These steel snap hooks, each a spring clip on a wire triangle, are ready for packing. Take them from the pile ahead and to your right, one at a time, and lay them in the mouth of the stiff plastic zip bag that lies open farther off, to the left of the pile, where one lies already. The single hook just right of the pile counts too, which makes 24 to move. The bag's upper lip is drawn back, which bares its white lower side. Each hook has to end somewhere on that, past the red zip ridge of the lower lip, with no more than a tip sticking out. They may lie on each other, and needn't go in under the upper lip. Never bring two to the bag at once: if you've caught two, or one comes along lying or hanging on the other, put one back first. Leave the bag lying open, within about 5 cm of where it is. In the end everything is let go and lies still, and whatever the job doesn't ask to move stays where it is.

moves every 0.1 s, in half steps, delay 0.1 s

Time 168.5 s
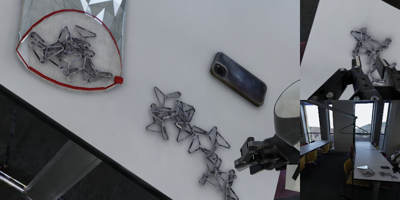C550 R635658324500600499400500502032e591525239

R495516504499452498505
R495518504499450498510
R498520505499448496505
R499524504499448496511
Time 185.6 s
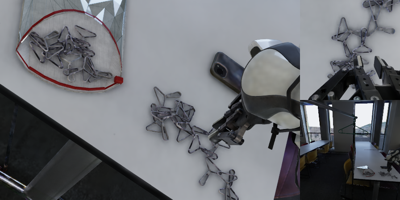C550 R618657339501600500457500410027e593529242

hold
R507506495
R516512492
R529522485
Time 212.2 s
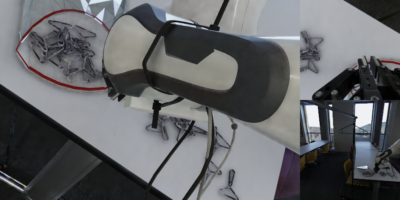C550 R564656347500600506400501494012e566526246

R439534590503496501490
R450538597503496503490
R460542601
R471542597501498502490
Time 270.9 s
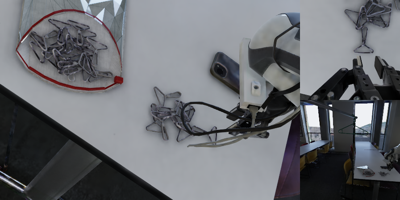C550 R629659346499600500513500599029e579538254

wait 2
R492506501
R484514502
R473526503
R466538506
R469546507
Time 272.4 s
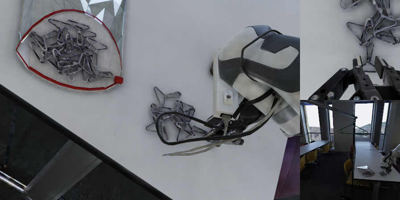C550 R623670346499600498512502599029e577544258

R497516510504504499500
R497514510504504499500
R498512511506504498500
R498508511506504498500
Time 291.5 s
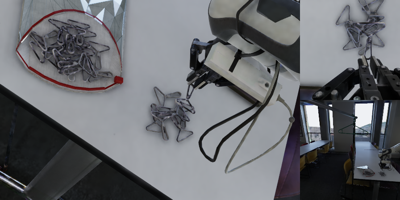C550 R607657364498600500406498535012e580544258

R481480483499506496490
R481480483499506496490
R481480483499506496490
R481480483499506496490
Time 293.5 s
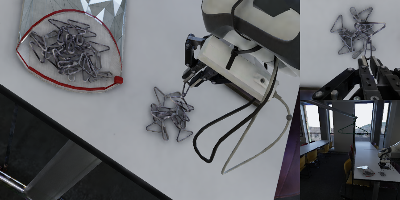C550 R602653362500600499407500537012e577539255

R499504504
R501504504
R501504504
R485504505502506499490
R469504507506510500490
R439504509511518500490
R417500506513524502490
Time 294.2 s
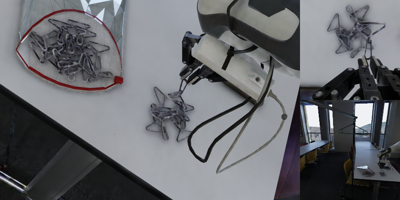C550 R601653363500600501408500539012e577539255

R427496498511520502490
R423488493513522506490
R421482492513526508490
R412482491516530509490
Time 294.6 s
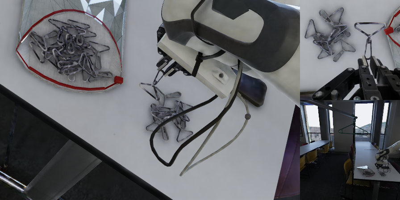C550 R588655366501600509412497548012e571538255

R434482488512522509490
R428484488512524509490
R425486491512526510490
R415486494514530510490
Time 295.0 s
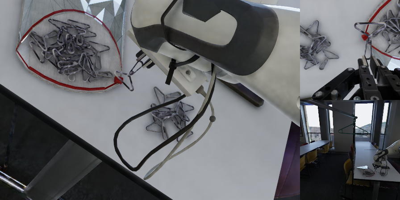C550 R577655367501599516419491558012e566535253

R433488492512522509490
R430490495512524509490
R428490500512526510490
R419492506515530512490
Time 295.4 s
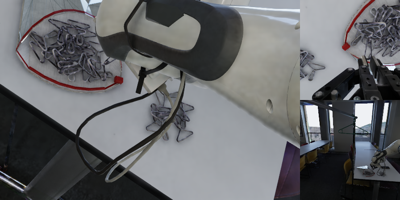C550 R565655368500597524426484565012e561534252

R437492501510522511490
R435500508510520511490
R436508517510522511490
R433514526510524511490
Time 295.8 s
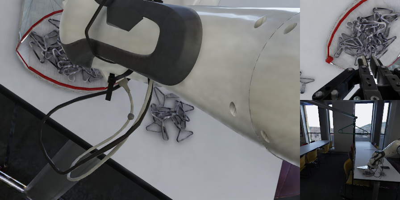C550 R554654370499595530434477571012e556534252

R446540534507518508490
R462562543504510505490
R486562550501506504490
R500552553501506504490
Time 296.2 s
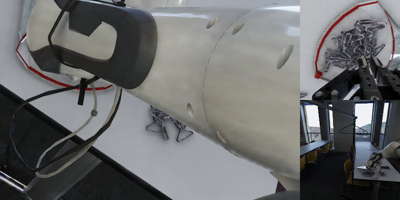C550 R545659372499594533439473575012e551538253

R504536545501504504490
R501522533501504504490
R498514524500504506490
R498508518500504506490
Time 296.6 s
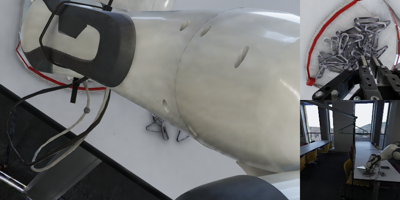C550 R546664376500594534440473575012e550544257

R499506515500504506514
R498504513499504504510
R498502511499504504510
R500502511499502504500
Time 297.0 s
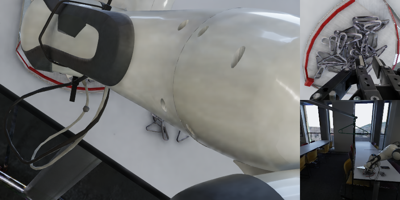C550 R546664377500594534440472575021e550544257

R499490504
R499478498
R505456483
R512434468497498503500
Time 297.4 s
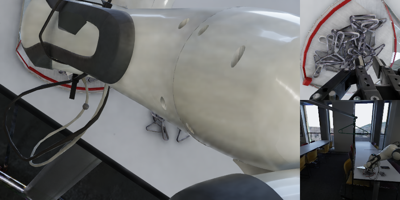C550 R546663378500594535441471575022e551544257

R539434454490484497509
R564442441483470493509
R558462443483472493507
R568474448482466492508
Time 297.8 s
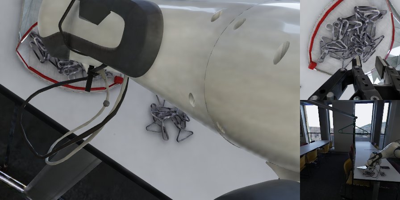C550 R551656376500594534436474572031e553539255

R571486449480460490508
R550492457483466493506
R559494462483462493509
R564494466482456492509
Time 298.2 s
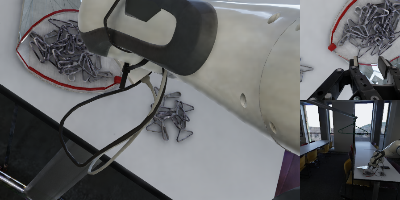C550 R562655372500596527425482564040e559536253

R549492472485464493507
R560494478483462493508
R565496481481456494508
R550496486484464497506
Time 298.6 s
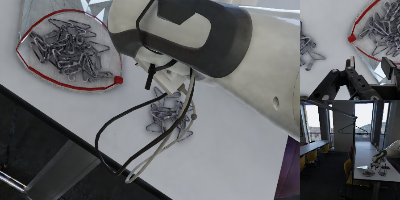C550 R571655370501598522416489553050e564536254

R561500491484462497508
R568508495483456495508
R552510498486464497506
R560514502484462497508
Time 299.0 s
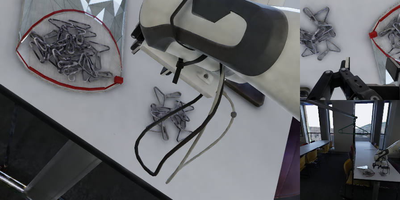C550 R582655367501599514407495536065e570536254

R560516502485460499508
R553514505487464498507
R553512505487466500511
R544510505487468500511
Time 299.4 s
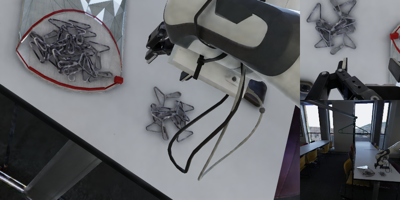C550 R592657367501600508402499522073e574540256

R538508506490472501511
R532506506490474501500
R527506503492478501500
R518504504492482503500
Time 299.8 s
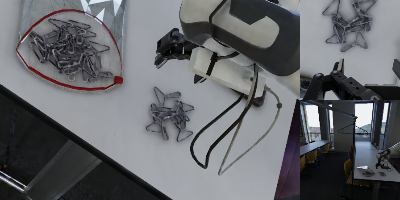C550 R597658367501600505401500512084e577543257

R514504503494484502500
R514502503494484502500
R517502500492484503500
R519502500492484503500
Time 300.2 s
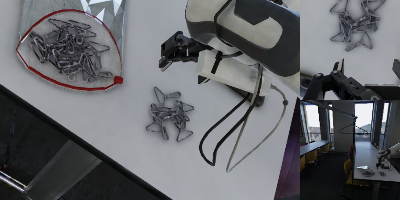C550 R600659367501600503400501505084e579545258

R517502500494486502500
R511500502494490502500
R504500501494492502500
R501500502496492501500
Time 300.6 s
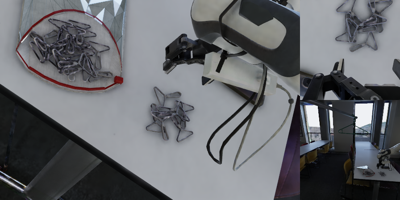C550 R603659367501600501400501502084e580546258

R501500502497492503500
R500500500497492503500
R502498499497494503500
hold
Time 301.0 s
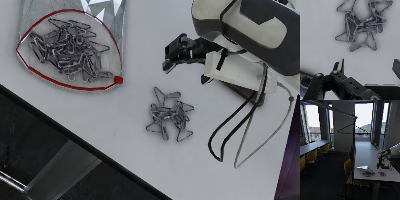C550 R603659367500600500400500500084e581547259

hold
hold
hold
hold
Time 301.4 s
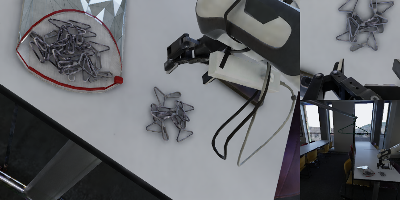C550 R603659367499600500400499499084e581547259

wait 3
R499510498
R499520498
R499536498
R500548500
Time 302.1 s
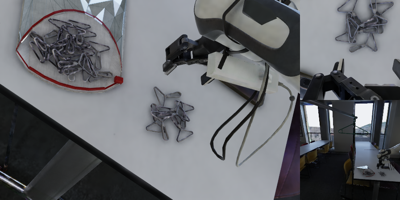C550 R603660367499600499400499498084e582548259

R501554502
R503552508
R501544510
R502536512506500498500
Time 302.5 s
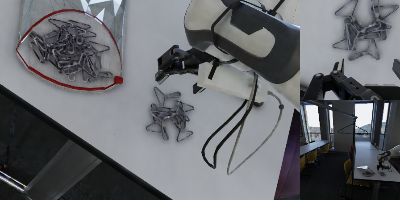C550 R602668365499600497400499499084e582551260

R502528512506500498500
R502524512506500498500
R502518512
R502518512
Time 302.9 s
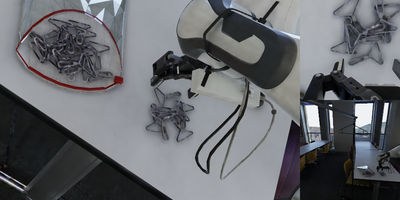C550 R602672365499600497400499499084e582554261

R502518512
R502516512
R502514512
R502510512
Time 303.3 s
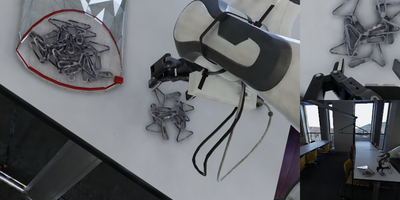C550 R602674365499600497400499499084e582555262

R502506512
R501504510
R501504510
R501504508
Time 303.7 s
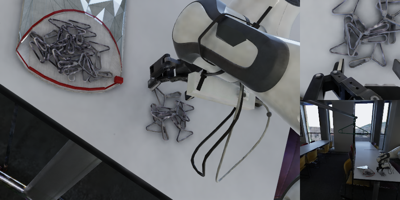C550 R603675366499600498400499499084e582556262

R501504504
hold
hold
hold
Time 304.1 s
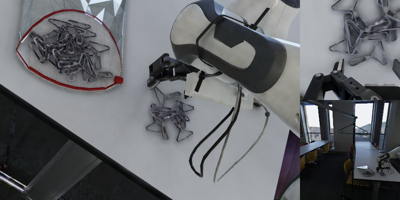C550 R603675367499600500400499498084e582556262

hold
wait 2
R501498497499500498460
R499498498499500498460
R499498498500502500460
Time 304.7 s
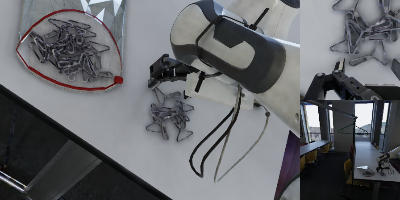C550 R603675367500600500400500498076e582556262

R499498498500502500460
R501502496498502501460
R501502496498502501460
R499502496500502500460
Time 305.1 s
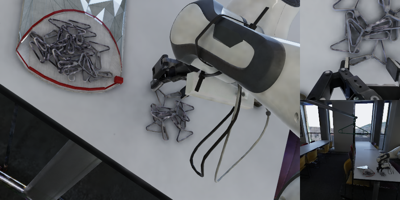C550 R603675367500600500400500498066e582556262

R499502496
R499502496
R499502496
R499502496
R499492496
R499484496
R499466496
R499448496
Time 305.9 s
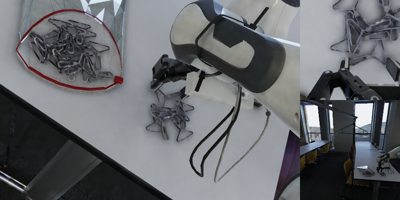C550 R603675367500600500400500499066e582556262

R499422496
R498402494
R496394489
R495394485
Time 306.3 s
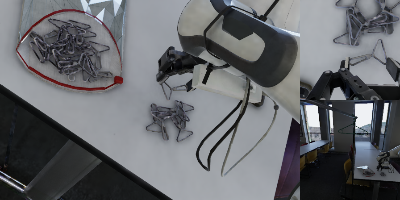C550 R603669368501600502400501499066e582553261

R496422482
R496450482
R496474484
R495486487
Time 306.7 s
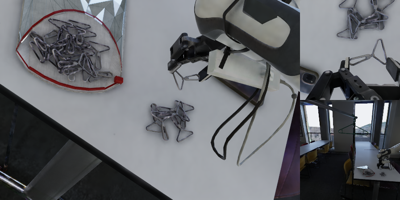C550 R603658368501600501400501499066e581546259

R497488491
R498488494
R497490499
R498492501
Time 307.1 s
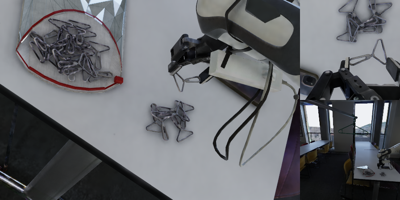C550 R603657367500600500400500499066e581545258

hold
hold
hold
hold
